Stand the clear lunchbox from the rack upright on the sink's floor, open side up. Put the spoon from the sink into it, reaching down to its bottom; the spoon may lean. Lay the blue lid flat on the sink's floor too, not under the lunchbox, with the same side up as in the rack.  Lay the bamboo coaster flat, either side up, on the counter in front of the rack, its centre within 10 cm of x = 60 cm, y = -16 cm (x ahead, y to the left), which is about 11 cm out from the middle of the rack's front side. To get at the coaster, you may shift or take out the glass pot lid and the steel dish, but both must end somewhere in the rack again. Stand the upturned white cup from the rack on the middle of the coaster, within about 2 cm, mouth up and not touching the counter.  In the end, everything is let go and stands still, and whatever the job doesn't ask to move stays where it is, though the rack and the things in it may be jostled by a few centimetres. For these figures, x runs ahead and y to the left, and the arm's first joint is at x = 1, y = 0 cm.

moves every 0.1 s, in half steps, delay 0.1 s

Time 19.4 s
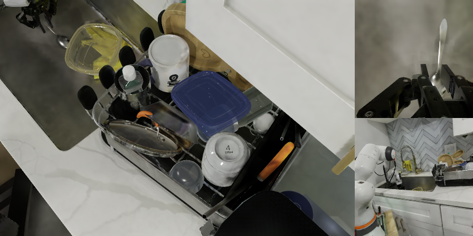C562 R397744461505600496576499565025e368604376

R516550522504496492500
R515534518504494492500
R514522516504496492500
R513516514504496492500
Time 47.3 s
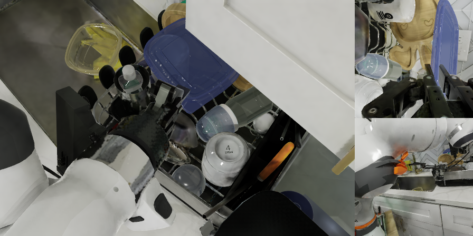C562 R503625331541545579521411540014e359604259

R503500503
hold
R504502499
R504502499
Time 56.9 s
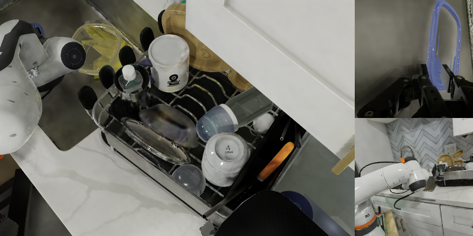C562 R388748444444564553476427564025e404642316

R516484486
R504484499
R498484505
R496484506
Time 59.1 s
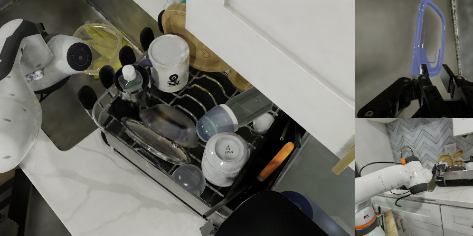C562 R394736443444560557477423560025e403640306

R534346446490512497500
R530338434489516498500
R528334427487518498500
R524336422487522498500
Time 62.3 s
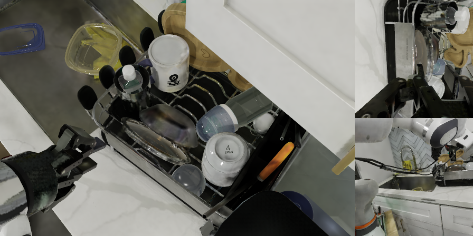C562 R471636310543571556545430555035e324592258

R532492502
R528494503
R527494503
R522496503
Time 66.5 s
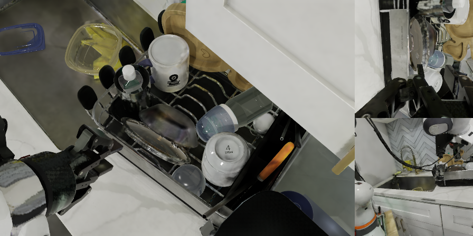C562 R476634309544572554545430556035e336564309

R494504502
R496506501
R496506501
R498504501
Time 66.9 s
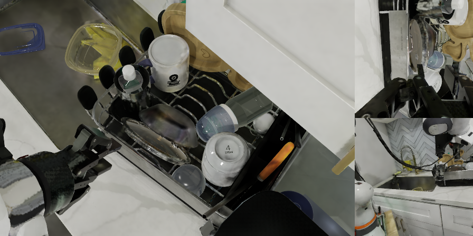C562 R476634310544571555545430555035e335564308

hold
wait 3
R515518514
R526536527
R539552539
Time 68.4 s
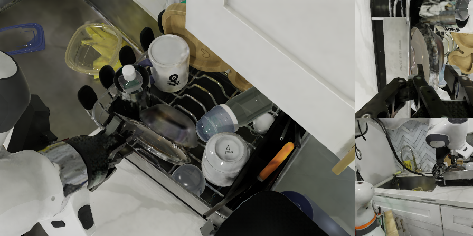C562 R482650323543571556545430555035e347566319

R532510500495502498500
R526504495
R523498494
R521498495497502497465
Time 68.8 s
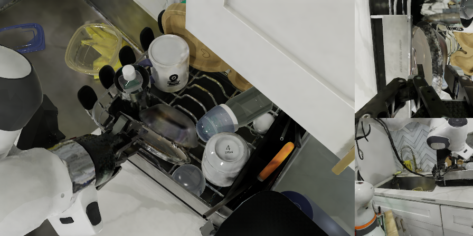C562 R484652324543572555545430556035e349567321

R521498495497502497465
R519500493497502499469
R514504493496502499479
R508504493498502501487
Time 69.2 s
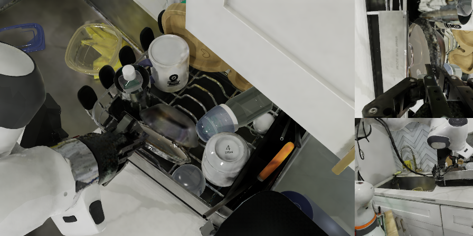C562 R486651324544571555544430556013e350567322

R508506493498502501487
R508506493498502501487
R507506495
R505506496
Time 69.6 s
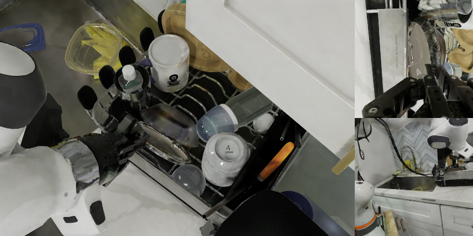C562 R486651323544571555544430556013e350567322

R505506496
R505506496
R505506496
R505506496
R505506496
R505506496
R505506496
R505506496
R503506497
R503506497
R503506497
R503506497
R503506497
R503506497
R503506497
R501498496
R497490492501500497490
R493480492
R490472491502500495490
R483464489504498494490
R475454490504496492490
R475456494504496494490
R474460498504496494490
R473468503505496496490
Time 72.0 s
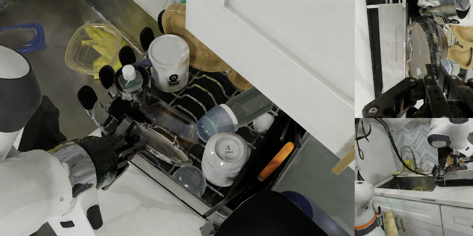C562 R486649321545571554543429556013e349567321

R474476505503496497490
R475480507
R475482507
R477480508
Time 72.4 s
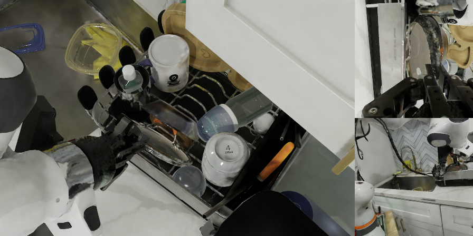C562 R486648321546570554542429556013e348566320

R482480508506498498490
R487482506
R496484506
R501490504
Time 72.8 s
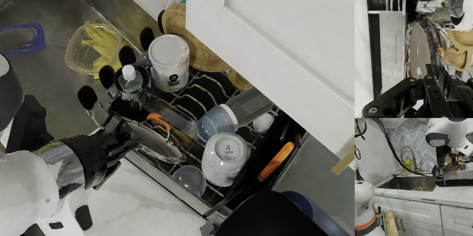C562 R483646321545569556541428556013e345565317

R505496502
R507502502
R506504500
R506504500
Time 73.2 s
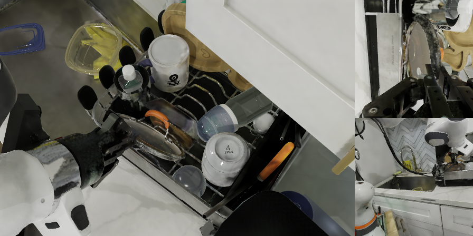C562 R482645322546568557540427555013e344565316

R506504500
R506504498
R506504498
R506504498
R505502496
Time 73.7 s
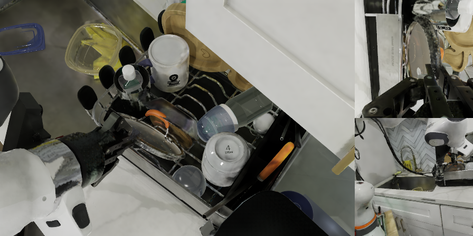C562 R482645322545568557541427555013e344565316

R505498496
R505496496
R503496497
R503496497
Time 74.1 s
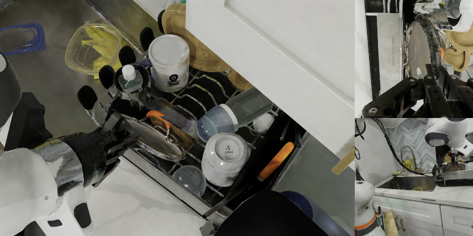C562 R483646322545569556541428555013e345565317

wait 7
R487502505503498497490
R475504509506496494490
R464506512507494491490
R453506516510492486490
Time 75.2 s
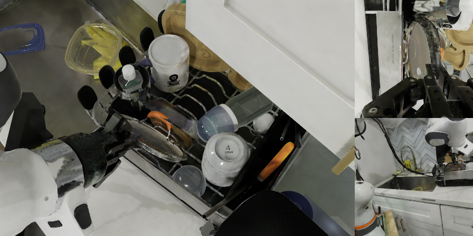C562 R483646322546569556541428555013e344565317

R447504518509488482490
R444502522510488480490
R448504522510488480490
R455506524509490482490
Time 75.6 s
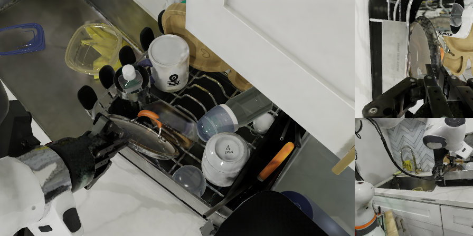C562 R478647322546565560536424555013e341564314

R462512524507492485490
R467516522506492487490
R473514520503494490490
R477512519502494493490
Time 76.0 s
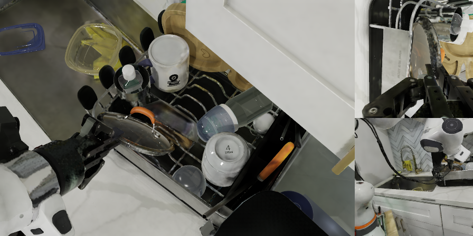C562 R475648324548561563531421553013e338564311

R480508515502496493490
R480508515502496495490
R480508515502496495490
R480508515502496495490
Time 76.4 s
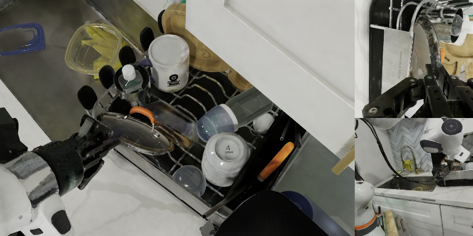C562 R475648324548561563530421554013e338564311

R480508515502496495490
R482506517
R484504516
R486502515
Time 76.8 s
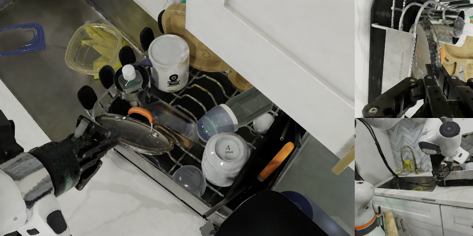C562 R474649324550560563527421554013e336564309

R488502515505498502490
R490502514506498504490
R490502514506498504490
R490502514504496505490
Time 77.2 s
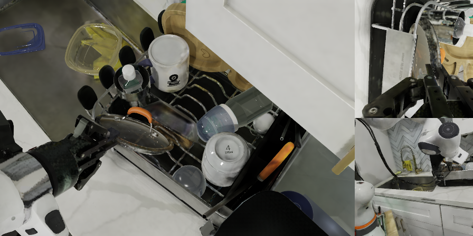C562 R474649324550560562527420554013e336564309

R490502514504496505490
R490502514503496503490
R490502514503496503490
R490502514503496503490
R490502514503496503490
R490502514503496503490
R493502511503496503514
R496502506503496503513
R494498502503496503519
R500494487501500502510
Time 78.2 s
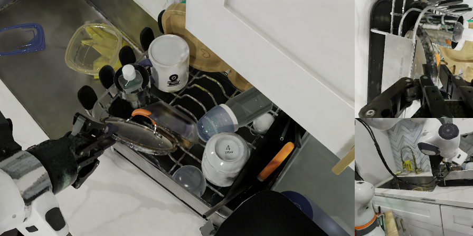C562 R473650326549559564527420554024e335564308

R493474467501502502506
R485456450
R487442445493502505500
R491434444490504508500
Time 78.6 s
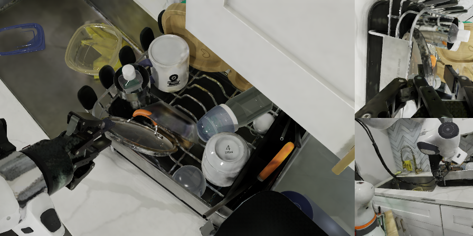C562 R472648325549558565526419552034e334564307

R524428464477508514505
R555428483467512520505
R583440496457514523507
R602458503452518525500
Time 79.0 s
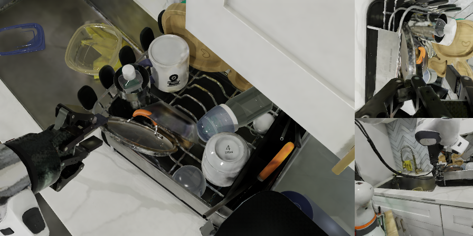C562 R471636322547563561530423557039e328564304

R613498503448520528505
R618530504447522529500
R618556506447520529500
R618568510446520527500
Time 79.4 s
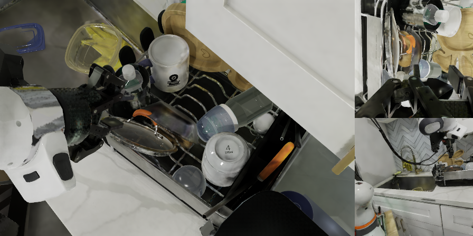C562 R482631327543578546540438567045e337564312

R604572506455516522500
R591574505466512518500
R573574498475510513500
R561572492482508510500
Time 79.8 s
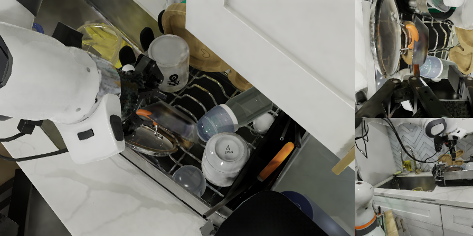C562 R492640332538587531549453574045e350567324

R547552490487506506500
R540530488491506503500
R535514486492506501500
R533506486494506500500
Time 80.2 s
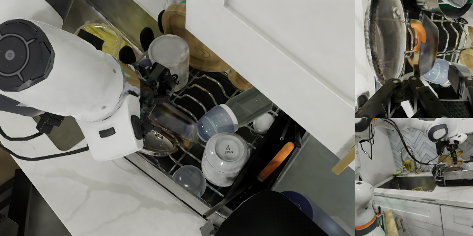C562 R495647332536590526551458575045e355569329

R531504485496506499500
R531506485496506499500
R528508488496504501500
R521510495
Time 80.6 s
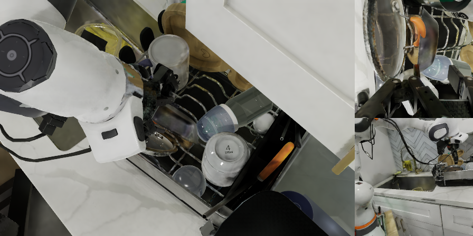C562 R497647331537590525551458575045e356570329

R515510499
R505506502
hold
R494494500
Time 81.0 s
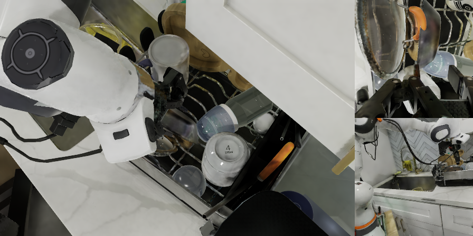C562 R500649331537590523553460575045e359572331

R492492501
R492494501
R490496501
R491498503
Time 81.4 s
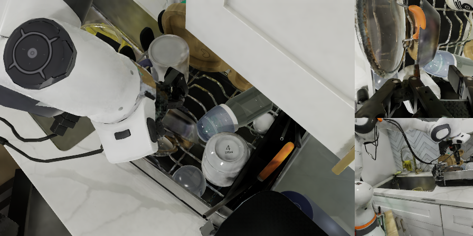C562 R500648330536590523553460575045e360572331

R492498503
R492498503
R492500503
R494502502
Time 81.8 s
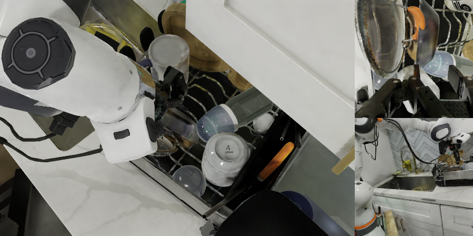C562 R500648330536590524553459575045e360572331

R494504502
R494504502
R496502501
hold
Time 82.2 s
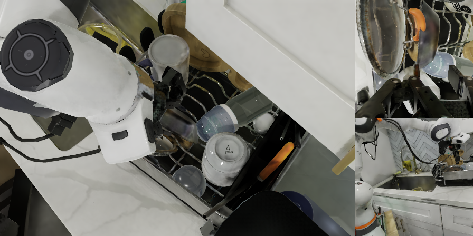C562 R499648330536590524553459575045e359571331

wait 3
R503500497
R508516499
R511532501
R516546503
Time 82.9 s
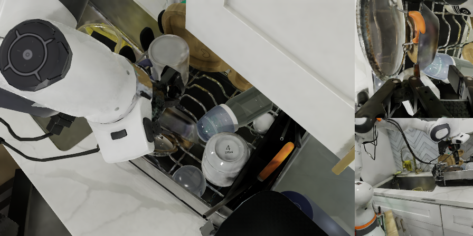C562 R499648331535590525553459574045e359571331

R523554505
R529554505
R531550504
R537538498501516497500
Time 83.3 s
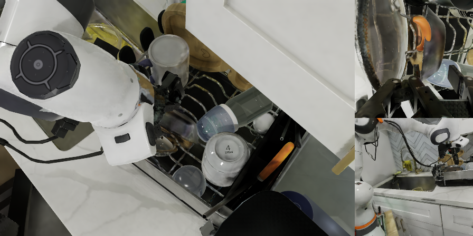C562 R499654333535590525553459575045e360572332

R541526490508532497500
R543516485516554499488
R543514483523570500488
R540514480530584502483
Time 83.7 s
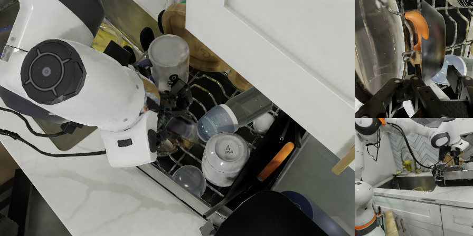C562 R502658332538589524563456564037e363574334

R538512482534594501492
R535514486534598501486
R531516491535598503494
R524518496524572502495
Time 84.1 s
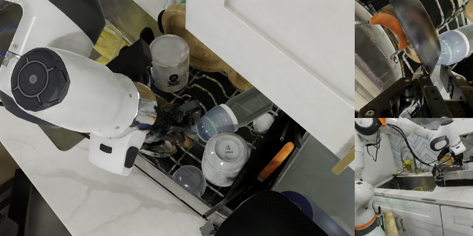C562 R506658329546586520581450529023e363574335

R516520499513544502500
R515516499506524500491
R512512498502514499491
R512510498502510499485
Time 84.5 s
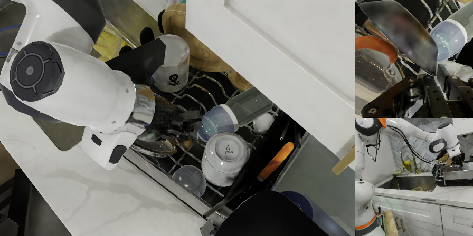C562 R507659329550585516586450501012e363575338

R514508497499508498491
R514508497499508498491
R514508497499508498492
R512508498500508500492
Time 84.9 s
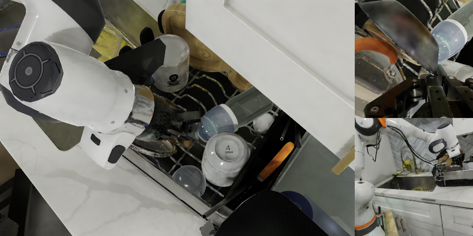C562 R507659329550585516586449500008e362575338

R512508498500506500492
R512508498
R512508498
R512508498
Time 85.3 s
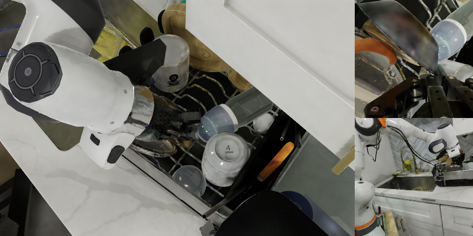C562 R507659329550585516586449499008e362575338

R512508498
R512508498
R512508498
R512508498
R512508498
R512508498
R512508498
R512508498
R512508498
R512508498
R512508498
R512508498
R512508498
R511506494501502497492
R507502491504502494492
R507498489507502491492
R504494486509500489492
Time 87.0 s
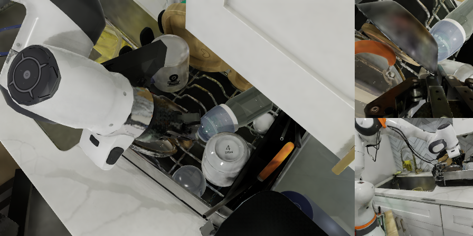C562 R507659328551584517586449496008e363575338

R502490482509500489492
R499486479507498489493
R497482478505496490493
R495476474503496490493
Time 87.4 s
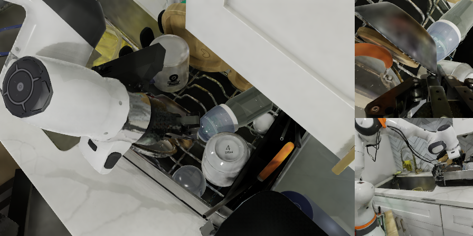C562 R507659329554582520584446492006e362574338

R495470472501496491493
R494462470499496492494
R494452470499496492494
R495442468499496492494
R495434468500496494494
R497424467500496494494
R497424467500496494494
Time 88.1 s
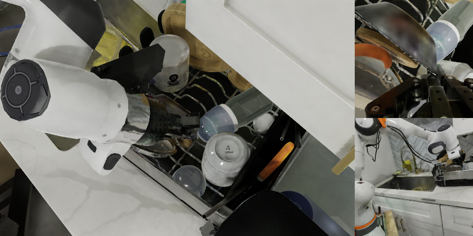C562 R508659329555581521584446491006e362574338

R497426467502496493494
R497426467502496493494
R497426467502496493494
R497426467502496493494
R497426467502496493494
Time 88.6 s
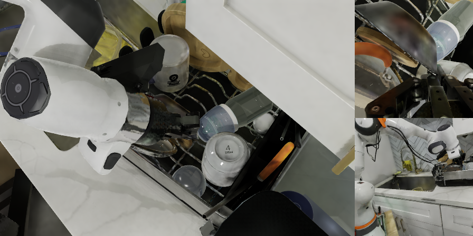C562 R507658329555581520584446492006e362574337

R498428469504498492494
R498428469504498492494
R498430471504498492494
R500430470504498492494
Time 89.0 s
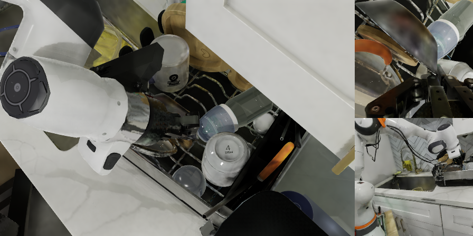C562 R507658328554582520584446493006e362574337

R500432470504498492494
R500434475506500492494
R492466494506498498500
R487514524504494505500
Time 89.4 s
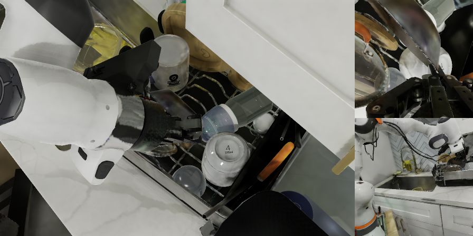C562 R509645321560578520580441491003e359572333

R490548539499494509500
R497558535494496508497
R505546521493498505497
R510526503
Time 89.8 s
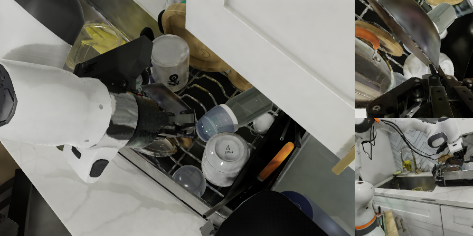C562 R506646324557578524582443492003e357570331

R513504494
R510490492
R508490493
R508492493
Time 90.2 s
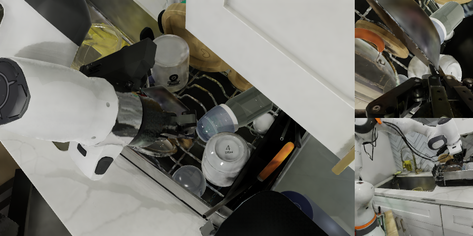C562 R506650325556580522583444493003e359571333

R507492495
R506494498
R504494499
R504498499
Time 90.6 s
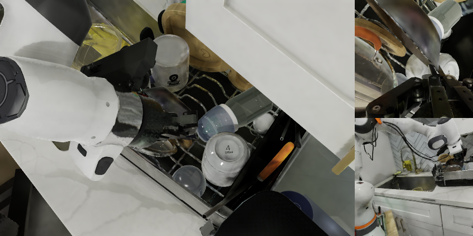C562 R507649325557580522582443493003e359571333

hold
hold
hold
hold
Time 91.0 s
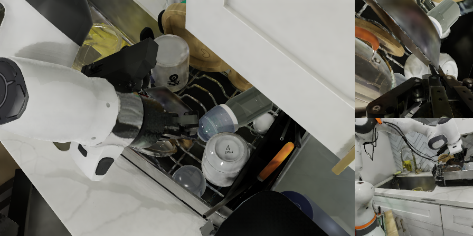C562 R507649324557579522582443493003e359572333

hold
hold
hold
R502488506483500493497
R506476511465498485497
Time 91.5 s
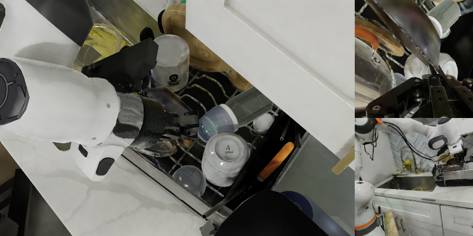C562 R508649324557579521582443493003e359572334

R508466518449498480497
R503468527442500478497
R499472534437502484497
R500474536435502489497
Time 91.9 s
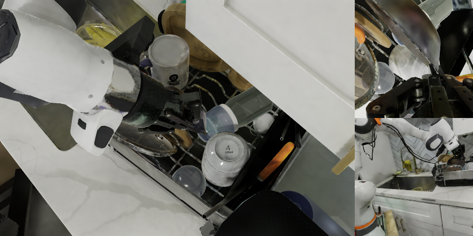C562 R510643326565576503575435510003e357572338

R506480540430500495497
R513480544427500498497
R518488547424496501497
R523492549422492506497
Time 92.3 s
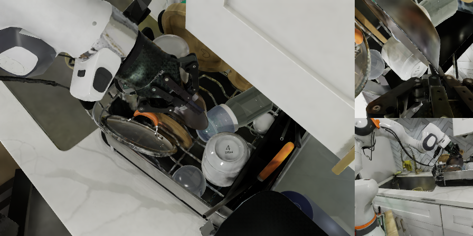C562 R510640332567573484573439530003e355574349

R523502547424488512497
R521510543425486515497
R518518540430484518497
R516522539433482521497
